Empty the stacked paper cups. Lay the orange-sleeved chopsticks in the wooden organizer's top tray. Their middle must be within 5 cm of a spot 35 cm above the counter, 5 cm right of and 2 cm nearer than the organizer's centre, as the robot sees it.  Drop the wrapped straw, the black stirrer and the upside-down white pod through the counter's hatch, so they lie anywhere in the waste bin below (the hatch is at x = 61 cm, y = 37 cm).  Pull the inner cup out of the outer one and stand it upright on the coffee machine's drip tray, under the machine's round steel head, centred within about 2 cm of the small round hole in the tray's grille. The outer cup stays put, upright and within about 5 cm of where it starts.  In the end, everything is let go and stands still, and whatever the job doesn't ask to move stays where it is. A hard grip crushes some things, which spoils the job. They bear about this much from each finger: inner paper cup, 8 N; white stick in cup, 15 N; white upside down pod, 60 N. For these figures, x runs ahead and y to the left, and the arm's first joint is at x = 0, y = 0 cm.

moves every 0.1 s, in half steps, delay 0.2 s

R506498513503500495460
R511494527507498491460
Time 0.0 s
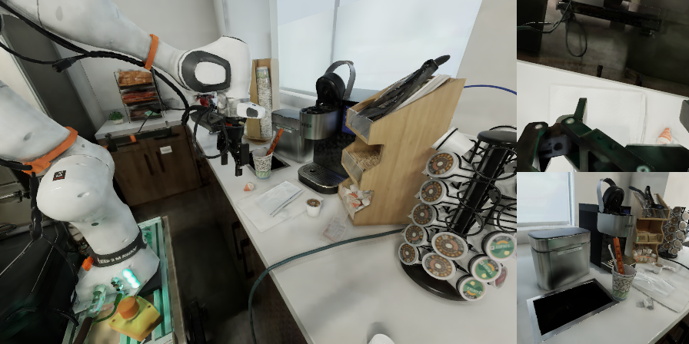C529 R472579391485599493442497581088e382472345

R525488565515496479461
R537480599523494468471
R542474629530494461480
R544470639533494456489
R544470639535496456500
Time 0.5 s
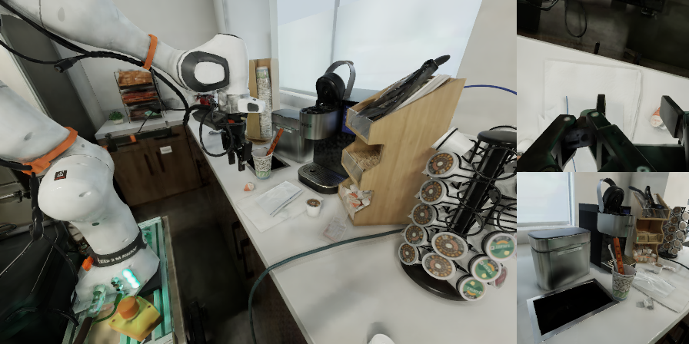C529 R479576403498600501438498579047e382472345

R543472635537498455500
R547472624539502455500
R552476615541506457500
R556480602544512460500
R560482593546514462500
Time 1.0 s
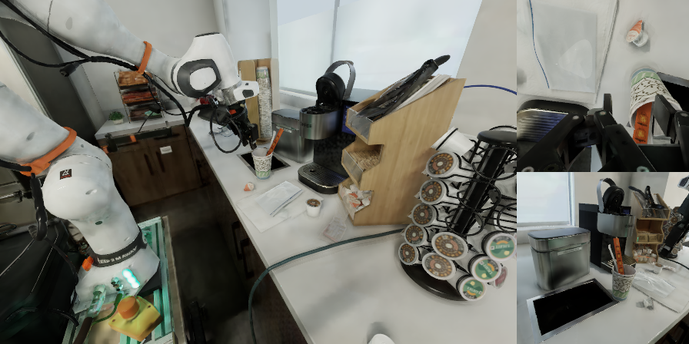C529 R488570426524595522436499576046e383472345

R565482582551520465500
R569484576553522467500
R565486564552522469500
R562490555546520472500
R547496539533516480500
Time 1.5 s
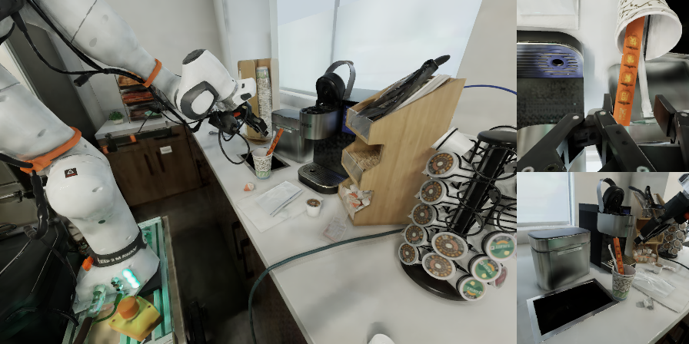C529 R502564445552571547443488581046e393471350

R535500529524512486500
R521498519515506491500
R513494514509502494500
R508492509
R505492507
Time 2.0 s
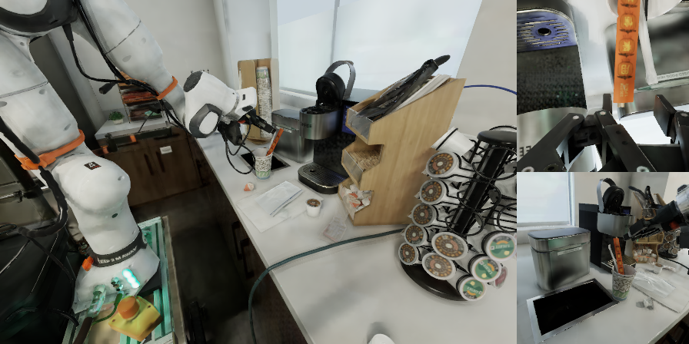C529 R508564449561559553447481583046e405471355

R505492507
R503492508
R503496506
R503498504
hold
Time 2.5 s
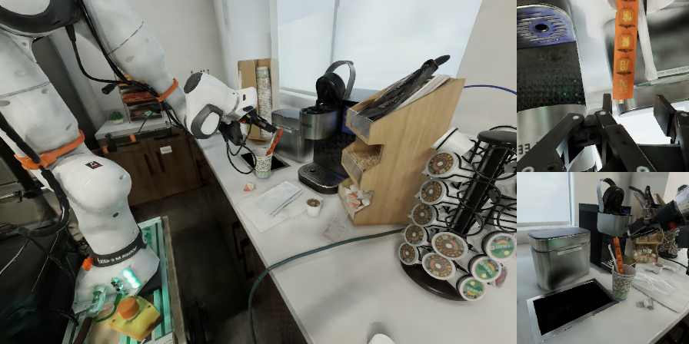C529 R508563450562557554447480582046e405471356

hold
hold
hold
hold
hold
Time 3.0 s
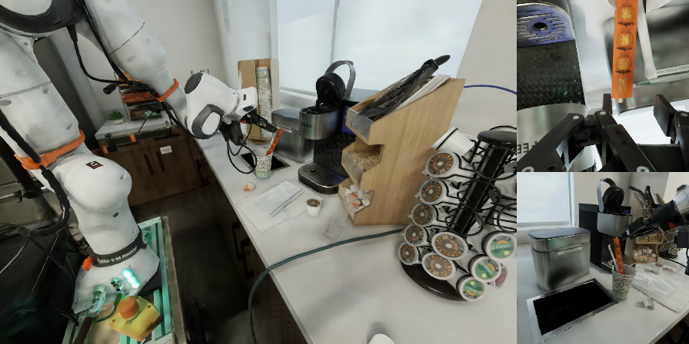C529 R509563450562557554447480582046e406471356

R507504503
R513510508
R527522516
R538532522498502500500
R543536527
R544536531
R540532532
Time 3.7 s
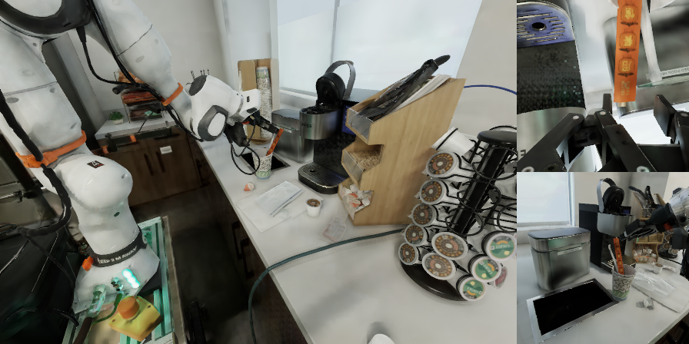C529 R512566452562557554447480582046e409472361

R538530530
R530524523
R525516516
R517510507
R512502500
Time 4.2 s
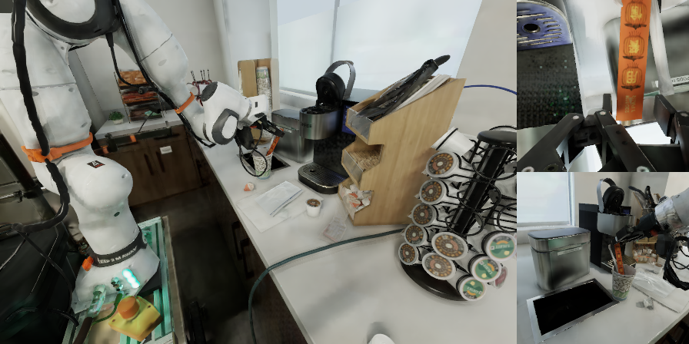C529 R517572458562558553447481582046e414475369

R510500496500502500460
R507498495500502500460
R507498493500502500460
R505500493500502500467
R503500495500502500475
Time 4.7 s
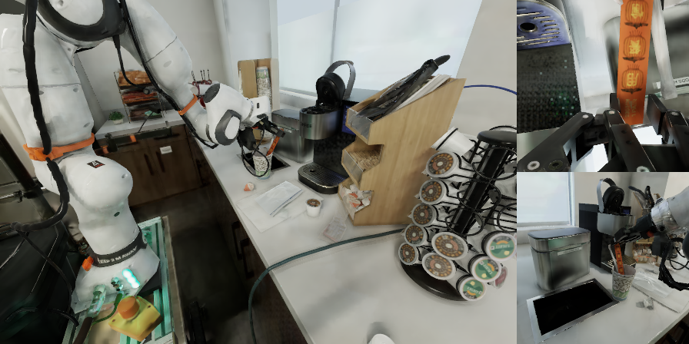C529 R518572458562557553447481583025e415475371

R502500498500500500475
R500500500500500500475
hold
hold
hold
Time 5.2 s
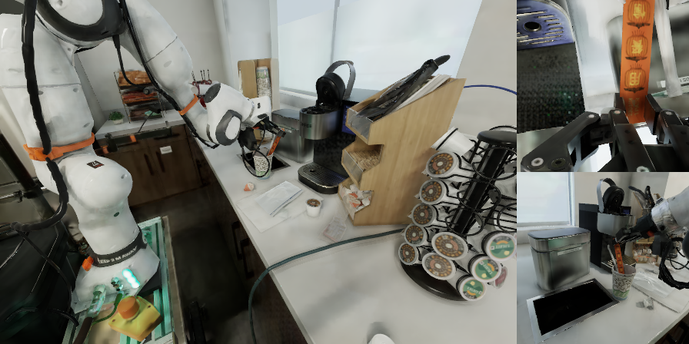C529 R519572457563557553448481583025e416475371

hold
hold
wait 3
R500484498
R498468498
R495426497
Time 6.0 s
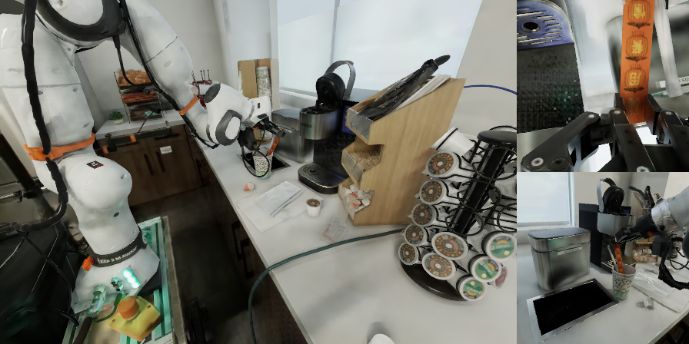C529 R519572458562557553447481583025e415475370

R489388494
R481356493
R471350495499494504490
R470378493497492505490
R480380479494494503490
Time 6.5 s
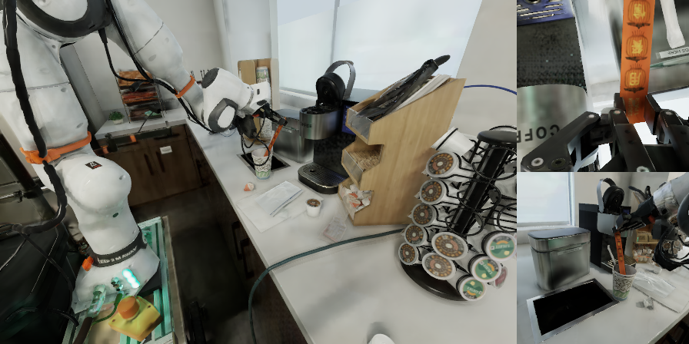C529 R521558458565556552450480584025e410473365

R493382469492496501490
R512384453490502504490
R529384444490504504490
R556400426488508504490
R577416412489512506490
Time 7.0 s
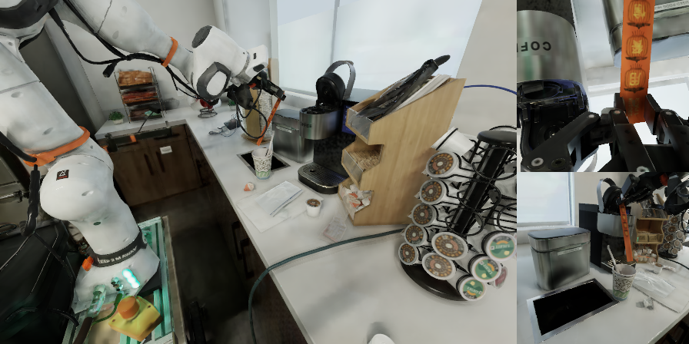C529 R521531454564556552449481584025e395471357

R595432401487516506490
R608440397487518508490
R616442395487518508490
R621442399487518508490
R625444400487518508490
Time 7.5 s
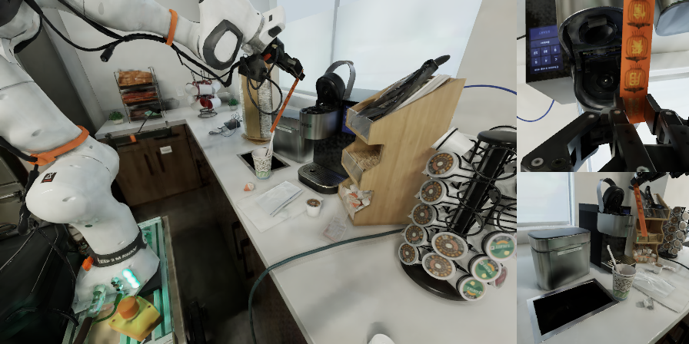C529 R538516436568560542457486589025e394471357

R627444402487518508490
R630444403487520508490
R632442403487520508490
R632442403487520508490
R632442403487520508490
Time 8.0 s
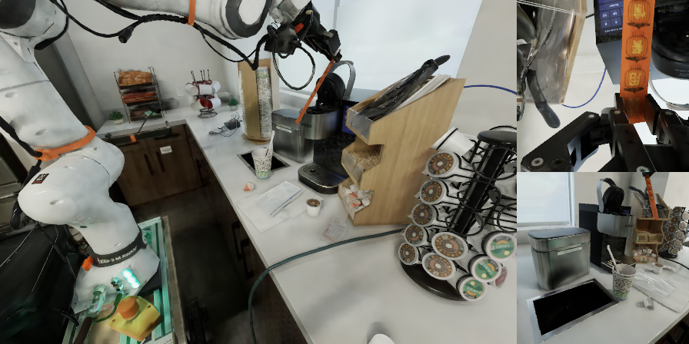C529 R560504416571564528469493595025e405472358

R630450403489520510490
R628456406489520510490
R623470408492522512490
R619480411492524512490
R611494414494526513490
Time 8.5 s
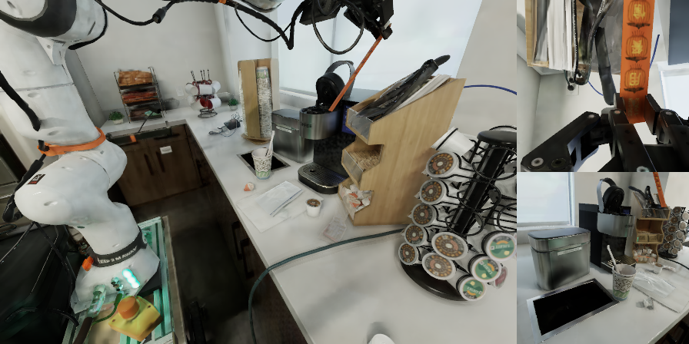C529 R581495396572568515481498598025e422476358

R606502417496528513490
R595508425498528512490
R586510433498526511490
R567508452497520509490
R552506469497514507490
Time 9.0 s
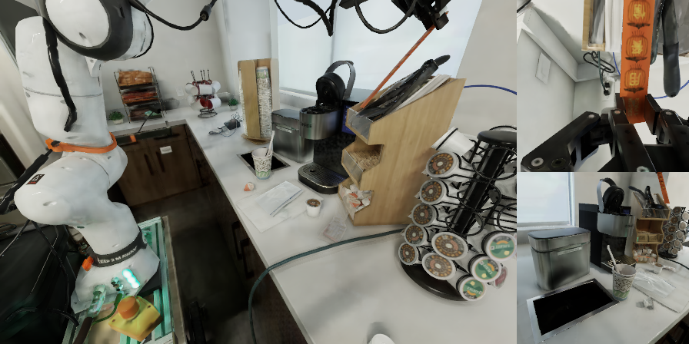C529 R597494381569573505495499600025e439484358

R533502488497510505490
R518500499496506503490
R507498505496504503490
R499500508496504503490
R495502509494504503490
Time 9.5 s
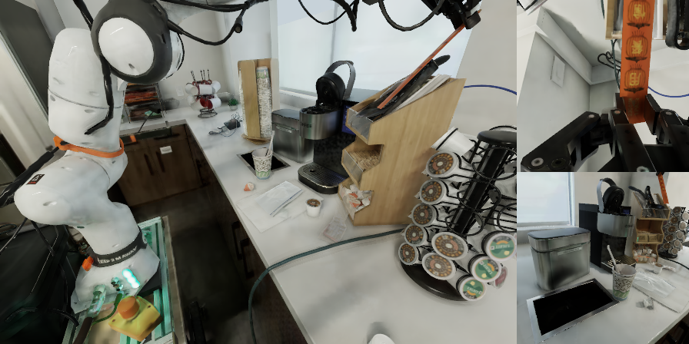C529 R605495375567574501501498600025e451493358

R493504509495504505490
R495506509496502503490
R499504506
hold
R499502496
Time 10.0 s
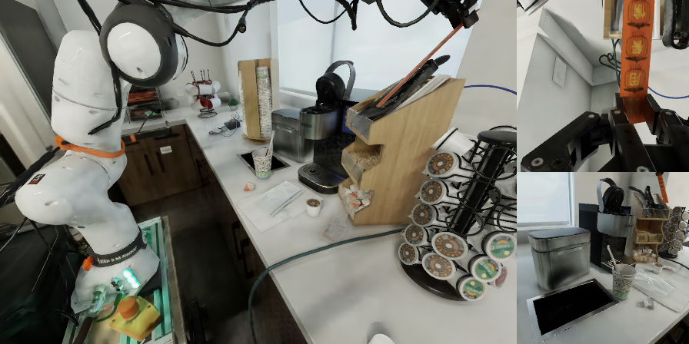C529 R604495376566575499502500600025e452494359

R499500496
hold
hold
hold
R504508499500500502490
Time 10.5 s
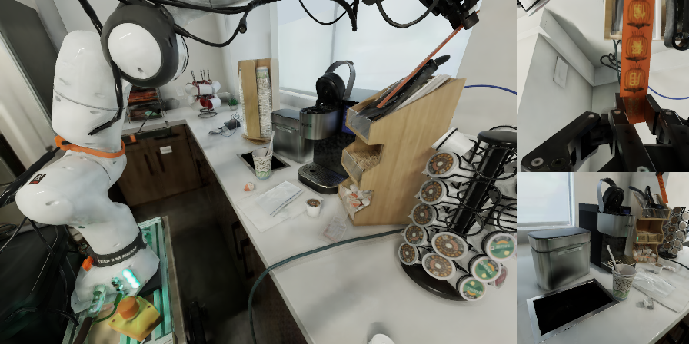C529 R605496376566575498503500600025e453495360

R508516501
R516532501499500504490
R527546502499500506490
R529552501499498506490
R527554502501498506490
R518548501
R511542502501498504490
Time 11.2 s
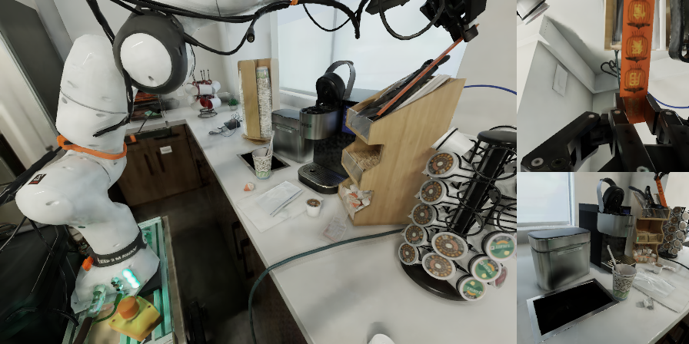C529 R608503376563577498503500600025e456498360

R506534501e500500498
R502534500501498504490
R502528500
R500524500
R500516500
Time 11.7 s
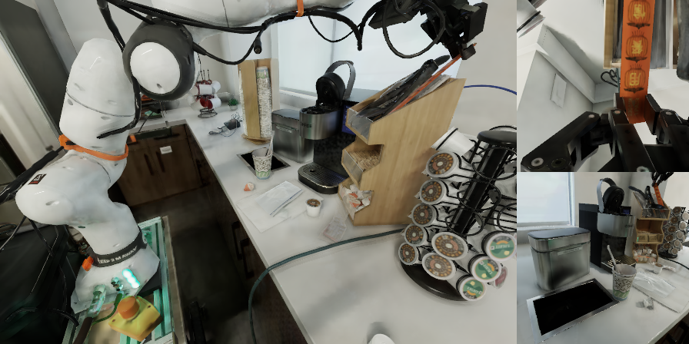C529 R609510376561579498503501600025e458500360

R500510500
R500506500502498498516
R500506500502498498516
R500506500502498498516
R500504500502498500509
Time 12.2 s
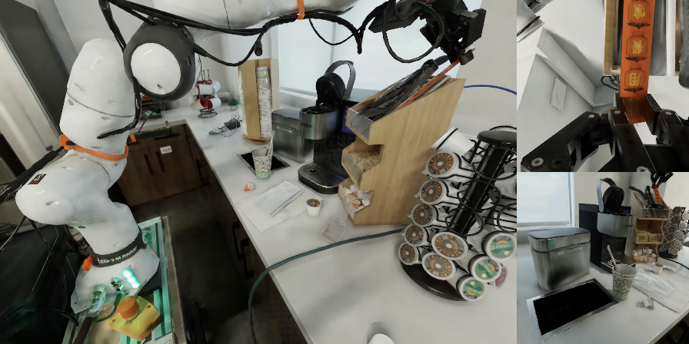C529 R609512376560580497503501600028e458500360

R496504501
R494502499
R494502501
R496502501
hold
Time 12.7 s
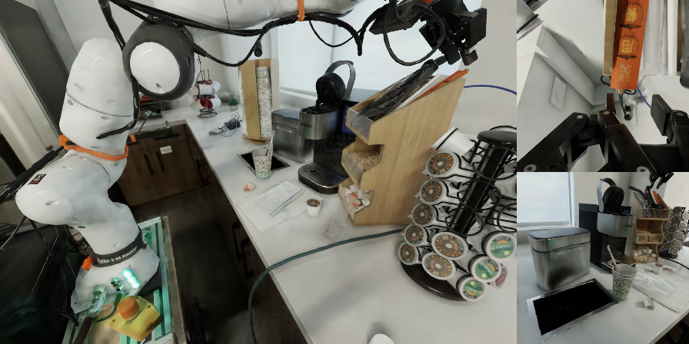C529 R609512376561579498503501600040e457500360

hold
hold
hold
hold
hold
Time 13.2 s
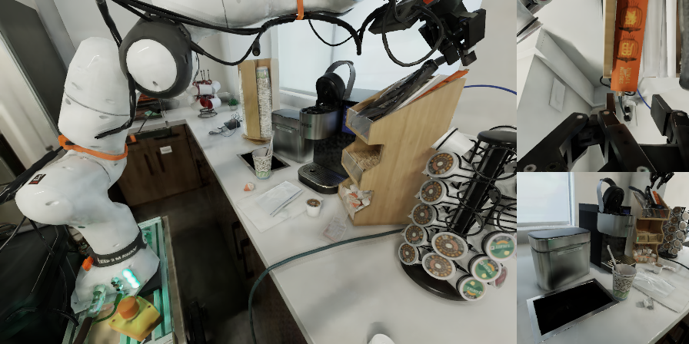C529 R609512376560580498503500600040e457499360

hold
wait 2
R494492501
R488484500
R469466497
R449450496
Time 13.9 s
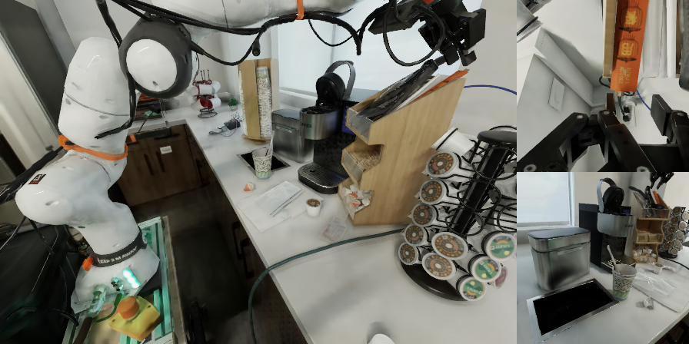C529 R609512376561580499502500600040e455498360

R415460476501506504500
R386478458501510508500
R357510433502514512500
R338534416505520515500
R330564403505522517500
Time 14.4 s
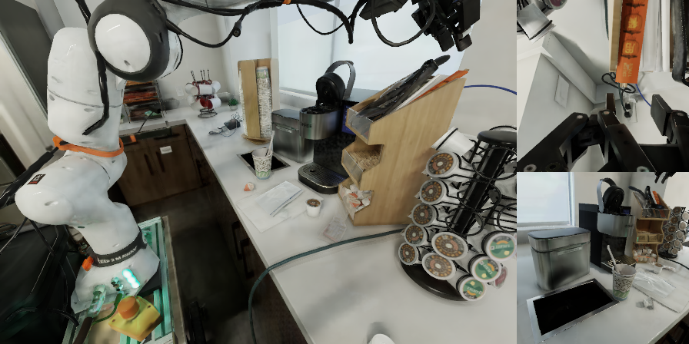C529 R600505373560580498503501600040e447490358

R329594399505524519500
R343620397505524517530
R359630396505524515530
R383628394506522511526
R399622393506522509517
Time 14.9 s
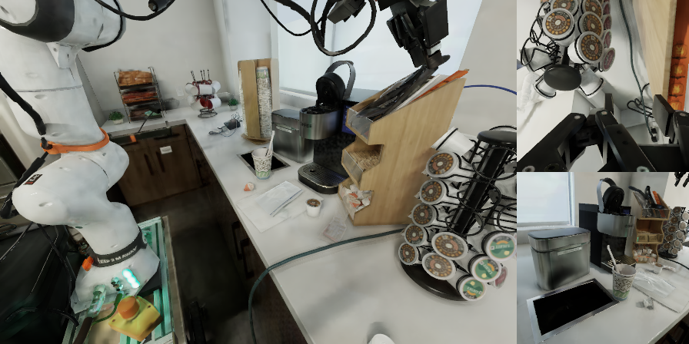C529 R575513355552585493514500599048e424476353

R413620391505520507508
R423620391505518507500
R431618392503516506500
R435616391503516506500
R439614393503514506500
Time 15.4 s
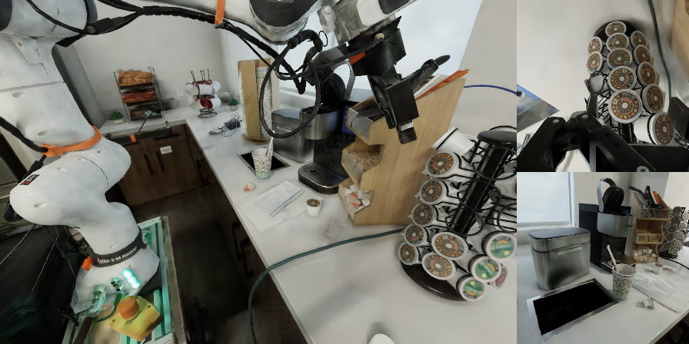C529 R557540331542590489527499596070e412472350

R442612394503514506500
R451610399501512504500
R459612403501512504500
R473616413501510504500
R484620419501508504500
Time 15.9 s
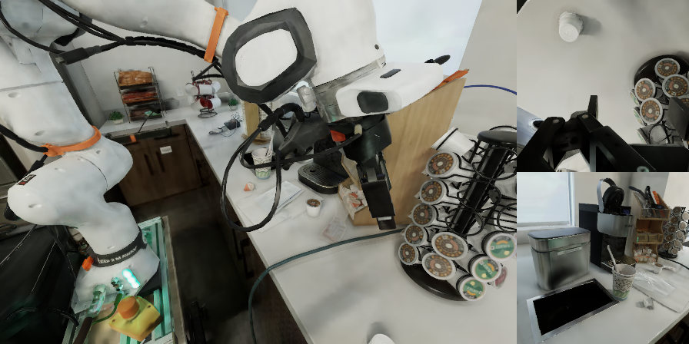C529 R545562312535593487536499593070e411472348

R498622427500506502500
R505622432498504500500
R512612439498504500500
R515602445
R519574456
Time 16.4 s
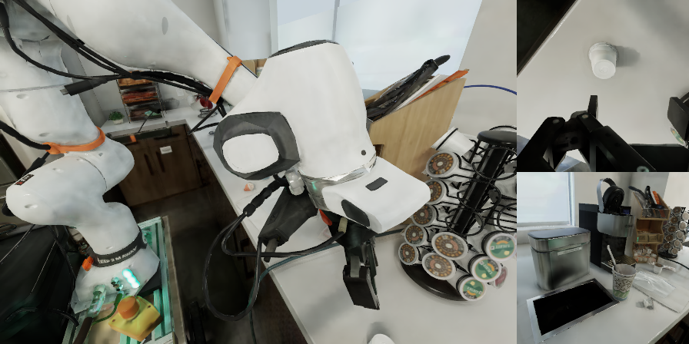C529 R538587297531594487541499591070e420475344

R523552466498502498500
R523524478
R526506487
R527494491
R527490491
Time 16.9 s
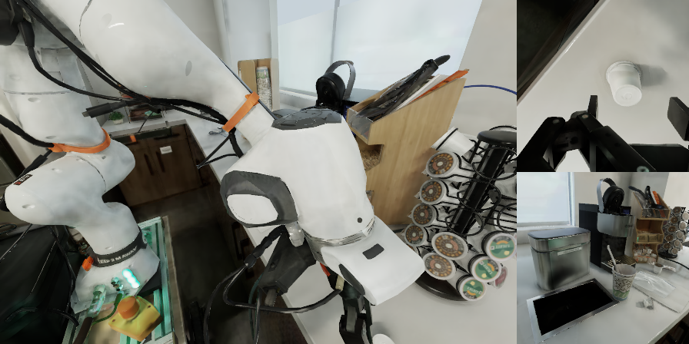C529 R537599292530594486543500590070e427478342

R527490491
R527490491
R525492494
R519498495
R514502498
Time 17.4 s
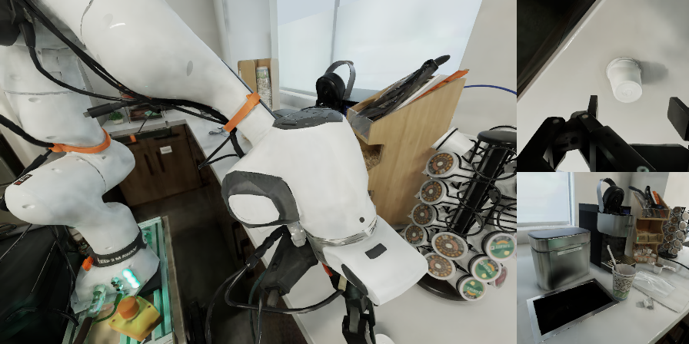C529 R538598291531594486543500590070e428478342

R506504501
R502504502
hold
hold
R498498502
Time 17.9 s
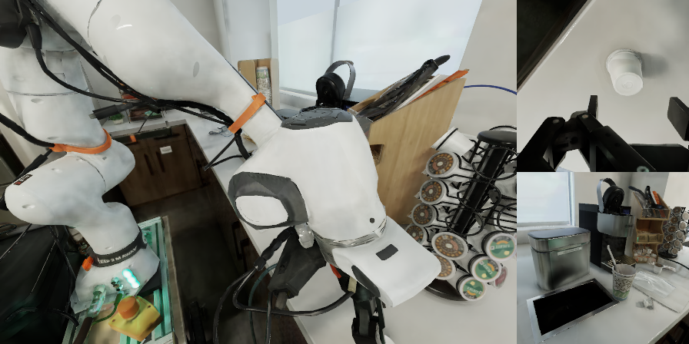C529 R540598291531594485542500591070e430479341

R498498502
R498498502
R498498502
R498498500
R498498500
R498498500
R498508500
R500520500
R504544499
R506566499
R511578494
R513580492
R516570487
